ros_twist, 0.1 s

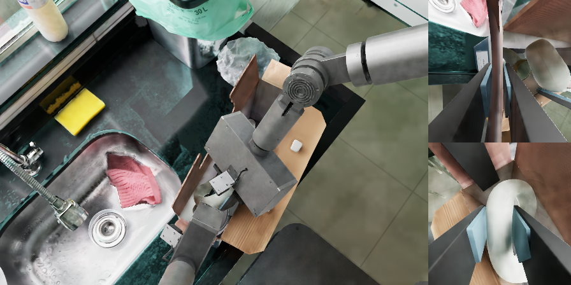R 437 -32 227, 4 50 -86, 96 -26 -10, 25. L 432 41 208, 21 -43 -88, 18 -87 46, 11. Camera 357 86 940, 21 -25 -94, -76 -65 0

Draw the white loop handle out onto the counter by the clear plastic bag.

right_twist: {linear: {x: 0.002, y: -0.004, z: 0.058}, angular: {x: 0.00, y: 0.00, z: 0.00}}
right_gripper: {position: 0.000}
left_twist: {linear: {x: 0.000, y: 0.000, z: 0.000}, angular: {x: 0.00, y: 0.00, z: 0.00}}
left_gripper: {position: 0.009}
